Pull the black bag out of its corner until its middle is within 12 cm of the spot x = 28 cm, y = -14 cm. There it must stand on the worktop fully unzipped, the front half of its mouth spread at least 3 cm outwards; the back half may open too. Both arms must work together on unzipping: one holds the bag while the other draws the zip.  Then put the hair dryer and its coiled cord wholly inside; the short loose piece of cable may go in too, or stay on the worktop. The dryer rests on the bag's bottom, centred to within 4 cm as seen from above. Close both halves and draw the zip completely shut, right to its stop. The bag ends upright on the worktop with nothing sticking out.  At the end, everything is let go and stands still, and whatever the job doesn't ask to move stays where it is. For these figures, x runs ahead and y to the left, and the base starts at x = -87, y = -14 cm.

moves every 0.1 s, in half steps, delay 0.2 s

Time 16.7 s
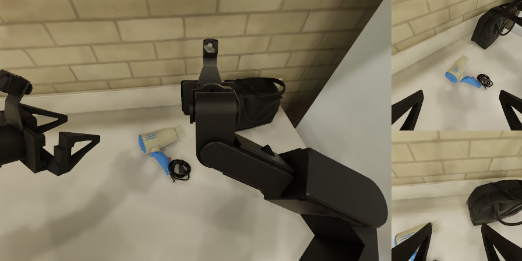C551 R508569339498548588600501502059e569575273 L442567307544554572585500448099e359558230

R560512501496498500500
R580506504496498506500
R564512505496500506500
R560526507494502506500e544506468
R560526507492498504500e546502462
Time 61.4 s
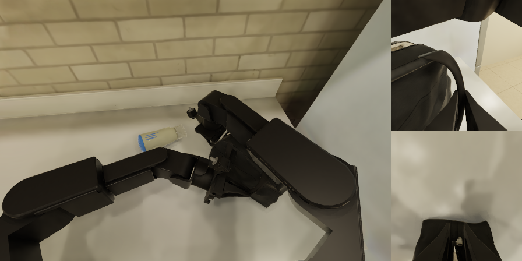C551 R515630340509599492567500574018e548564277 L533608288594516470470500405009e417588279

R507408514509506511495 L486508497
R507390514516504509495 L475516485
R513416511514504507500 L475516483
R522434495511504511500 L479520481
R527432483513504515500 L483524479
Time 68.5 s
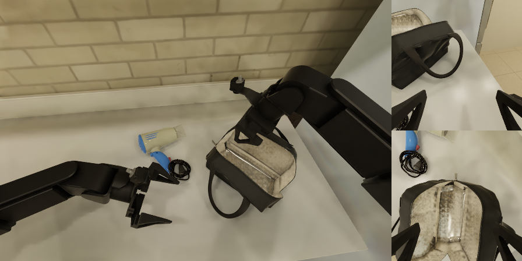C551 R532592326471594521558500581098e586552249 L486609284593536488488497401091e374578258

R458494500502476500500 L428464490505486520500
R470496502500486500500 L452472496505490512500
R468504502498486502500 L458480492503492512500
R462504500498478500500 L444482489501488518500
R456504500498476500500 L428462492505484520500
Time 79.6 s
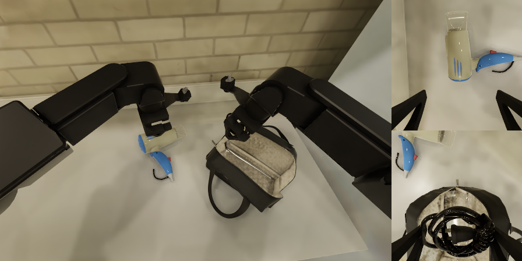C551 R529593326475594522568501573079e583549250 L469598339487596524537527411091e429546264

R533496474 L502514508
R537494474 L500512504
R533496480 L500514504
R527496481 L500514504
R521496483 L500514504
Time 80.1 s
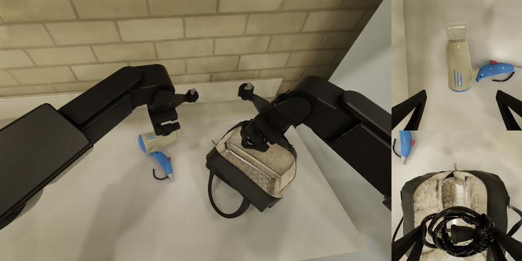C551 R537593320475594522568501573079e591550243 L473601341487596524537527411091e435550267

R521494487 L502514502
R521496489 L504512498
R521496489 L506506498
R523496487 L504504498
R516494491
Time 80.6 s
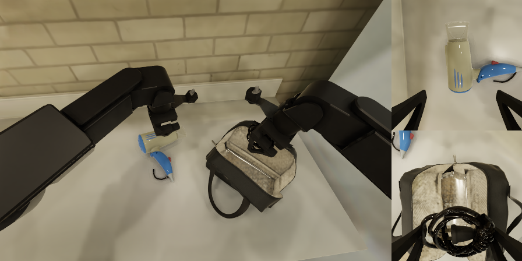C551 R541593317475594522568501573079e594552240 L472602342487596523538526411091e435551267

R512494495
R508494496
R508494496
R508494496
R506496498
R504498500
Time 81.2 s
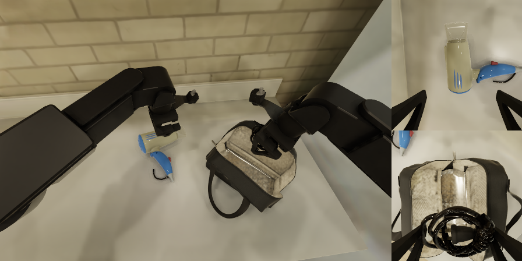C551 R542593316475594522568501573079e595552238 L473603342487596523538526411091e435551267

hold
hold
R500530498 L498520504
R500560494 L494540508500498500500
R499566488496498502500 L494544506
R499578488494496500500 L494546504498498502500
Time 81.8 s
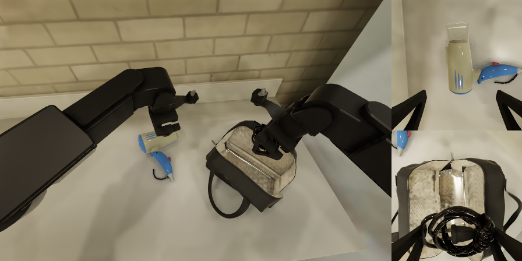C551 R543594316475593525568499573079e596553237 L473604342486596524538527412091e435551268

R496582492 L492544508
R495574488494498500500e515540513 L494538504e483524513
R497576488494498500500e517546513 L494540504498498500500e483528515
R493576490 L500540502496498492500
R495564490496496502500 L494526504
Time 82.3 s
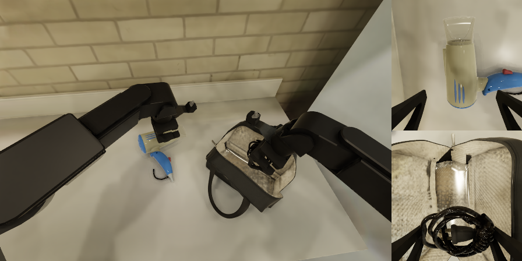C551 R544610314475594524568498574079e599559238 L471615345483596524539529412091e435556270

R495564490496496500500 L492524506
R496566494 L492528508
R499556490494500500500e509536510 L492522506
R501550490494500500500e510536508 L490522505
R496542500 L488522509
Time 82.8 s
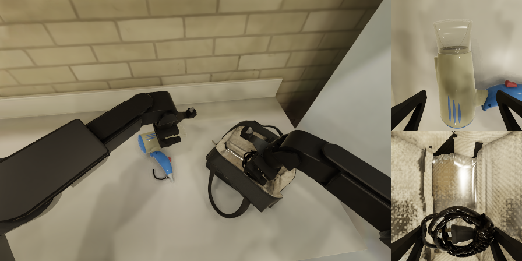C551 R543621314474593525566498575079e601565240 L471622345485596523539527412091e434561272

R496530498 L488520507e486522509
R498530496 L488520507e486524509
R498532498 L496516506498496494500
R500538496 L492510510
R500532496 L492504510
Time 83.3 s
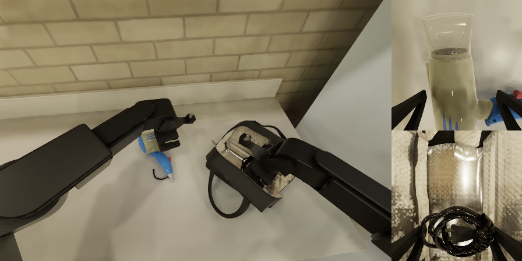C551 R543629313474594524566499575079e602569241 L470630346483596522538527412091e433565274

R500520496 L494506508
R498514496 L494506508
R498514496 L494510508
R498514496 L494510508
R500512496 L494510508
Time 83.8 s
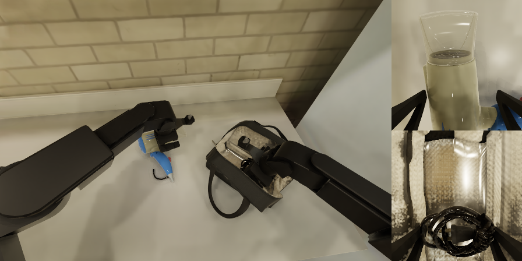C551 R543632313474594524566499575079e602570241 L469632347484596522539527412091e433567275

R500510498 L494504506
R500506498 L496498506
R500504500 L496496504
L496496504e490506501
L496496504
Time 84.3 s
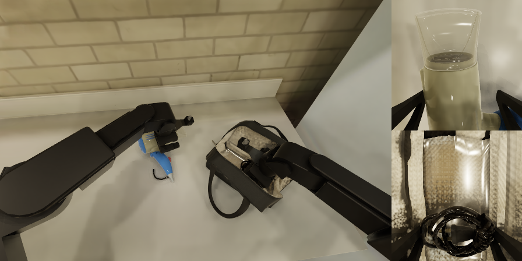C551 R543633313474594523566500575079e602571242 L469634348485596522540527412091e433569276

L502498500498498494500
L496496502
L494494504
L496494504
L500496502
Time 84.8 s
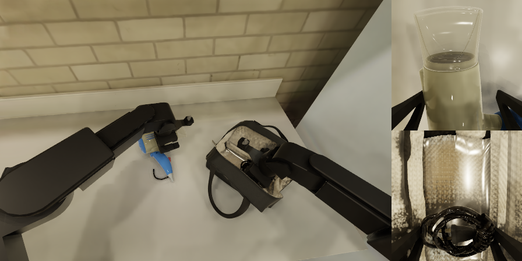C551 R543633313474594523566500575079e602571242 L469635348484596522540527412091e432570276

hold
hold
hold
R500500500500500500514 L500500500500502500460
R500500500500500500508 L500502500500500500460
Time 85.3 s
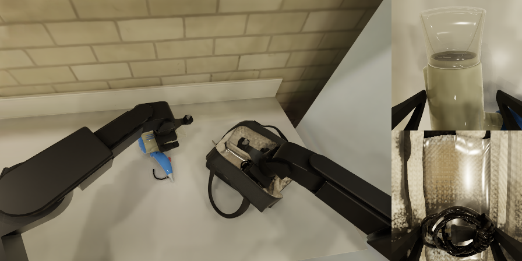C551 R543633313474594523566500575079e602571242 L469634348485596522541527413091e432569276

L500502500500500500460
L500502498500500500460
L500502498500500500460
L500502500500502500460
hold
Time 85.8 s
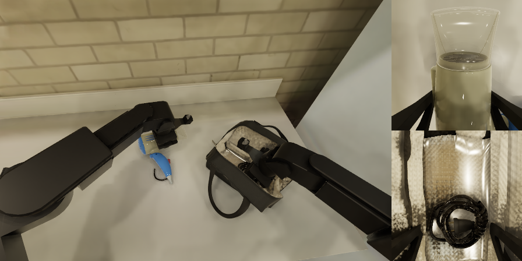C551 R543633313474594523566500575088e602571242 L468634348485596523541527413068e432569276

R500480500
R498456498
R498438502
R498424508506498502500
R498420508
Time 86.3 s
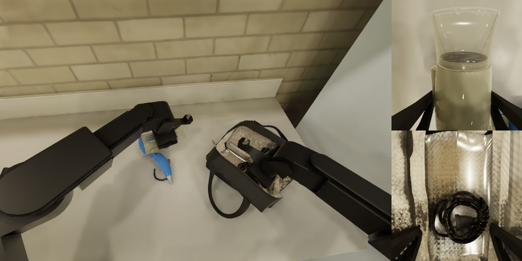C551 R543633312475595520566501575087e602571242 L468634348485596523541527413068e432569276

R502416506
R500422506506502502500
R498420506506500502500
R500420500
R498414504508500500500
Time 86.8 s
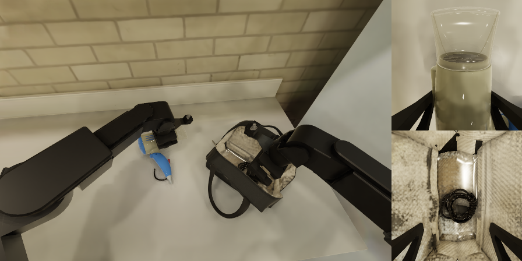C551 R544615311474594521566502575087e603566238 L468634348485596523540527413068e432569276

R494436506508500502500
R492450504
R494456502e486468495
R492448504e484462491
R496454504506498496500
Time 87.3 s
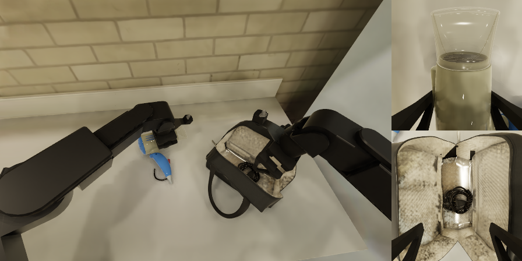C551 R545604311473594522567502574087e603563235 L468634348485596523540527413068e432569276

R496470502
R496476502
R494472502
R494470502e488474495
R494470502e488474493
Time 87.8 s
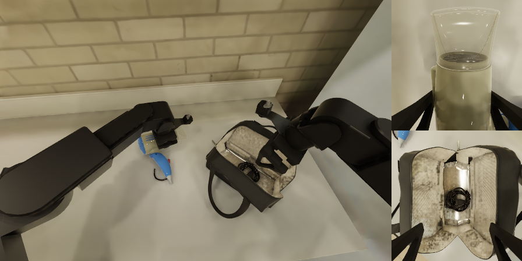C551 R545596310473594523567501575087e601558234 L468634348485596523540527413068e432569276

R496472504
R494482502
R494488502
R494488502
R494488502
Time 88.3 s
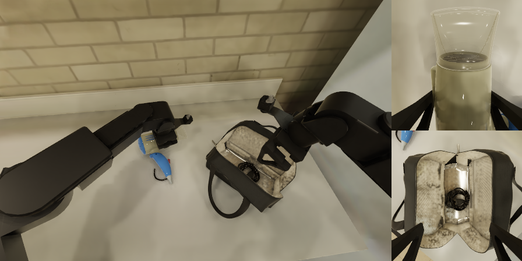C551 R545593310473593523566501575087e600555233 L468634348485596523540527413068e432569276

R494488502
R494490500
R496496500
hold
hold
hold
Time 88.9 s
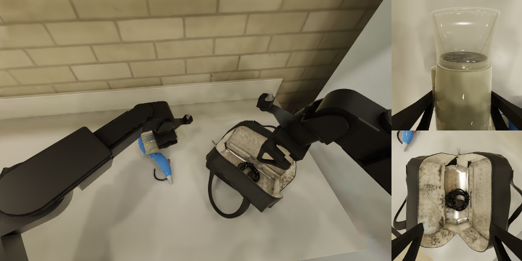C551 R544591311473593524566500575087e600554233 L468634348485596523540527413068e432569276

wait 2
R496470502506500508512 L496472500
R492442504511500515512 L490444499
R492422508517502517508 L490420501
R492418508519502519500 L494396508508500498490
R492422506517500519500 L506388508518508503490
R494424506517500519500 L514400501522514505490
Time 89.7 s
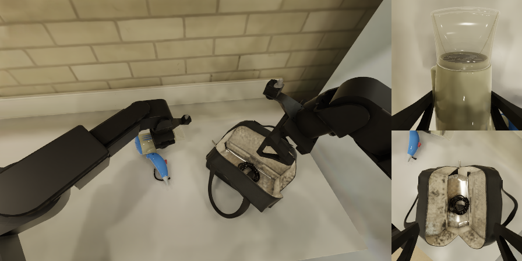C551 R542581311465589530566500575099e600553231 L466630347483597519538525411068e431567275

R494422506517502517500 L523416487523524511490
R494422506517502517500 L531424480525528513490
R490420505517500517500 L531426478525530515490
R490422505515500519500 L529424477525528515490
R490422505517500519500 L525426479525526515490
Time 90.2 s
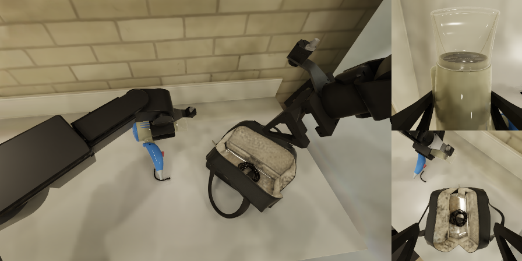C551 R540563312453578541566500575099e600551228 L470613346482590539521542412068e429555270

R492422506517500517500 L523426479525528515490
R492422504515500517500 L523426477525526515490
R490420505517500517500e497506512 L523424479525526515490
R494450504511500511500e501512512 L527426477525528515490
R498488506504500506500 L527424477525526515490
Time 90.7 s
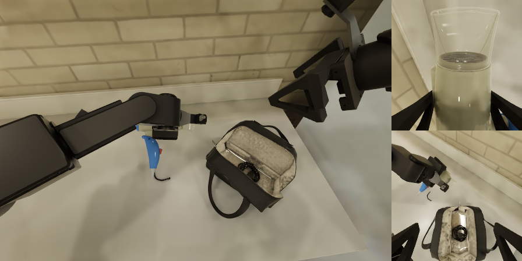C551 R537544313442564551566500575099e599549228 L476600342482578560494560420068e428545263

R503518510 L525426475525526515490
R504516506 L527424477525526513490e488466469
R504510504 L527424475525526513490e485468471
R502510504 L533424474523528511490
R502510504 L533422474525528513490
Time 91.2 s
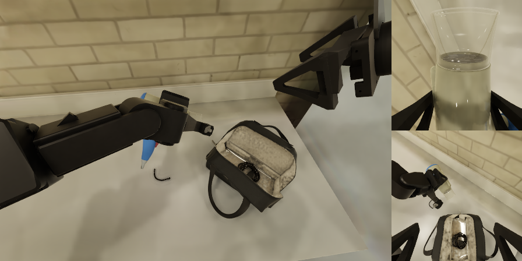C551 R536538313439559553565499576099e599550229 L482588338488562577467571438068e427537257

R504508502 L535424474527528511490
R504504502e504512508 L533436476525526511490
Re504512508 L535446476525526511490
L541452478525528511490
L543460476525528513490
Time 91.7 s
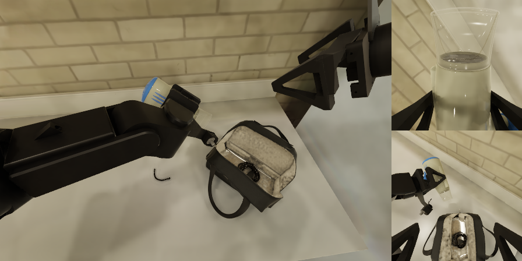C551 R536539314440560553566500575099e599550229 L489576334502546589445575463068e425532253

L541466478525526513490
L543472478523526511490
L545476480525526513490
L545480482525526515490
L547484482523526515490
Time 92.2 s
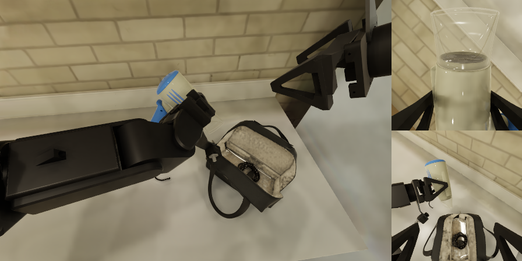C551 R536539314439560553566500576099e599551230 L497573332518531593432573489068e425531252

L547486482525526515490
L549488480525528515490
L549492480523526515490
L547492482523526515490
L549494484523526515490e514506507
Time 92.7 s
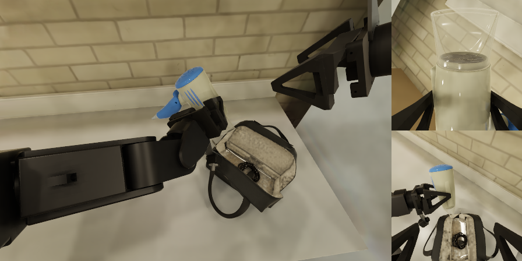C551 R536539313439559553565500576099e599551230 L508570329540513591425561524068e427531252

L545496486521524515490e509510510
L545500488519526513490
L545498488519524511490
L536496492517518511490
L530492496516514509490e507512510
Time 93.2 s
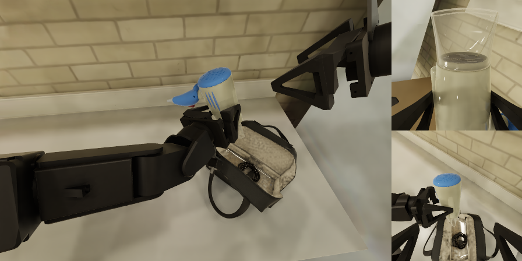C551 R536539313439559553566500576099e599551230 L518570325560503580427544553068e428533254

L518488501510506504490e497514514
L518490501504506498490
Re502510506 L520482497510510501490
Re502510506 L520476499512508501490
L518480503512508503490
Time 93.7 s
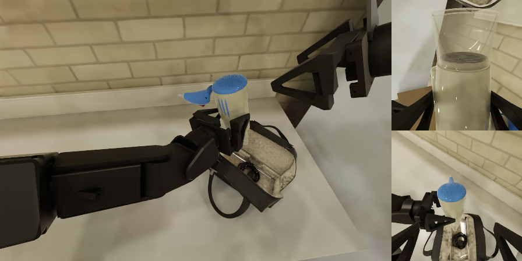C551 R536539314440560553566500575099e599551230 L524572323568502573431533564068e430536257

L518484501512508505490e500510508
L514488503508504502490e497512510
L512488501
L508482500
L508476498
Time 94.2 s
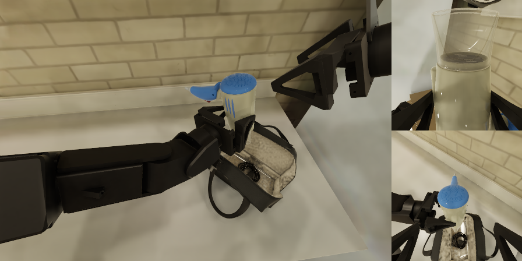C551 R536539314439560553566500575099e599552231 L526572323573500568434526570068e429538258

L508476498
L506480498
L504486500
L502488498
L502490498
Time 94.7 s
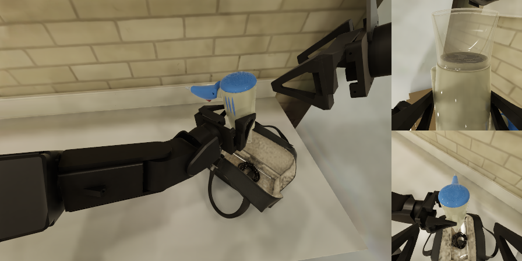C551 R536539314439559553566500575099e599552231 L527571324573499569434527570068e429538258

L502492496
L502496496
hold
hold
hold
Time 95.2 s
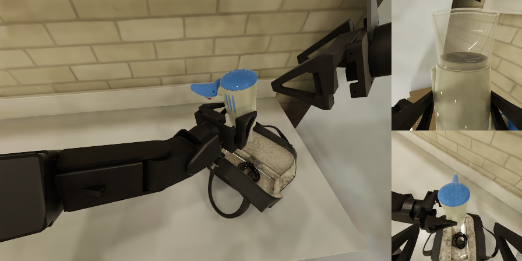C551 R536539314439559553566500575099e599552231 L527569324573498569434526571068e429538258

R481520513
R463538526500498500500
R461548526496496496500
R456552530496496496500
R446544531498494496500
R449544525496494496500
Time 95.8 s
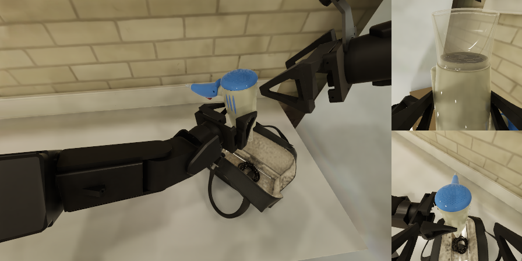C551 R533544317438558553566501575099e599554233 L527569324573498569434526571068e429538258

R457540524498496496500e482512537
R465532520e486514533
R463526516
R467516510
R472512509
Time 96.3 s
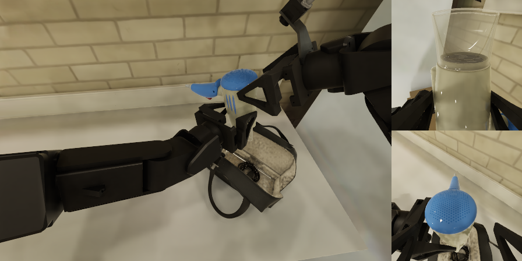C551 R527552323438559552565501576099e597556239 L527569324573498569434526571068e429538258

R473516511
R473518511
R473520511
R473518511
R473518511
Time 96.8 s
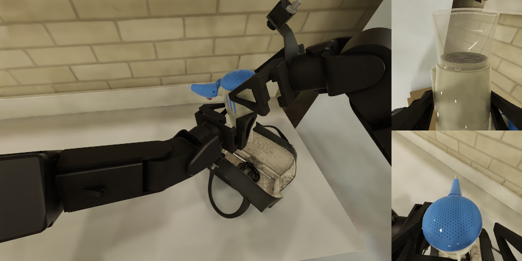C551 R523554325438559552565501576099e595556241 L527570324573498568434526571068e429538258

R476516509e489508521
R482514505e491508518
R482510501
R484504499498496498460
R484502501498498498460
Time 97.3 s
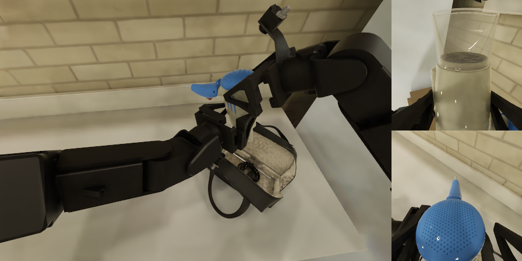C551 R522556326438559552565500576099e595557243 L527570324573498568434526571068e429538258

R486502503500498498460
R492502506500500500460
R492502506500500500460
R492502506500500500460
R492502506
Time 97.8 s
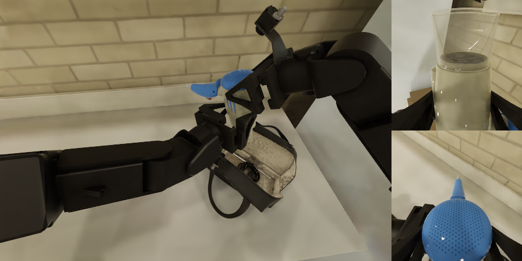C551 R521556325438560551563500577074e594557244 L527570324573498569434526571068e429538258

R492502506
R492502506
R492502506
R492502506
R492502506
R492502506
R492502506
R492502506
R494502506
R492502504
R492502506
R494502506
R494502504 L502502500500500500523
R494504504 L502502500500500500523
R494504504 L502502498500502500521
L502506502
R506496498 L500508502
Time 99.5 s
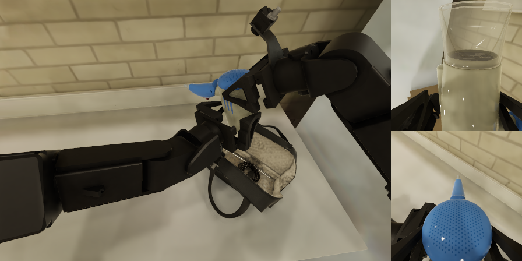C551 R519557326438560551564500577074e594557244 L527569324573497569434526571087e429537258

R506496498 L500506502
R506498498 L500506502
R506498498 L477508481
L456506462
L458510460
L452500458
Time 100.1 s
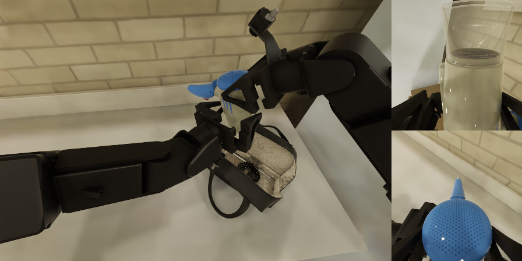C551 R519557326438561550563500578074e593557245 L526569322573497568435526571090e428537257

L446502453
L452504460
R512510495496500492490 L462510464496510504500
R521520489491498486490 L464518460494520506500
R527524487491498482490 L454522462494524508500e420520496
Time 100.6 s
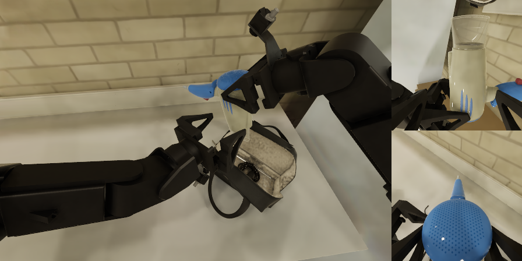C551 R519557326439561550563500578074e593557245 L517570312575497566437526573090e417534253

R531518488491502482490 L451528469493526510500e420528500
R531514486493500482490 L457534470490530505500
R529510483495500482490 L464542468488532505500
R531512486493500482490 L461542472488528507500
R529514483493500480490 L459542478490526507500
